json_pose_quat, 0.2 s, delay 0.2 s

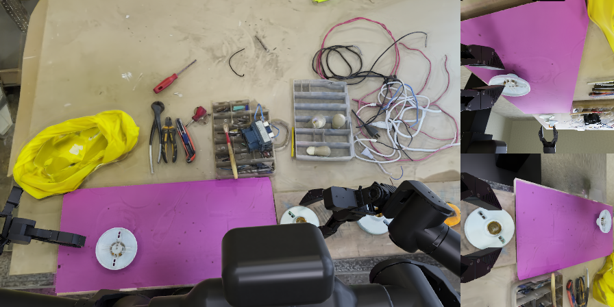R 257 -161 93, 1 58 -82, 100 -1 0, 72. L 242 456 84, -14 -82 -55, -11 -54 84, 31. Camera -2 58 1188, 39 -2 -92, -8 -100 -1
{"right": {"position": [0.257, -0.161, 0.093], "rotation": [0.211, -0.678, -0.671, -0.216], "gripper": 0.072}, "left": {"position": [0.242, 0.456, 0.084], "rotation": [0.474, 0.876, -0.079, -0.035], "gripper": 0.031}}

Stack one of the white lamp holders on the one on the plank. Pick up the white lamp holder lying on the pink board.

{"right": {"position": [0.254, -0.160, 0.094], "rotation": [0.212, -0.677, -0.672, -0.215]}, "left": {"position": [0.240, 0.458, 0.082], "rotation": [0.474, 0.876, -0.079, -0.037], "gripper": 0.030}}
